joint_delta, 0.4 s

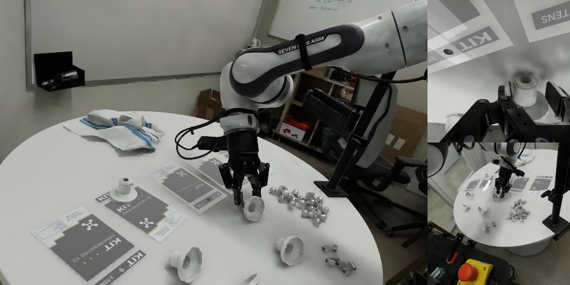R joints -37 83 37 -60 -29 93 -153, 547 -102 23, -56 32 -76, -50 -86 0, 45. Camera 380 460 403, 43 -81 -41, -80 -55 25

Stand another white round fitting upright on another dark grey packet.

R502506504508495499503501
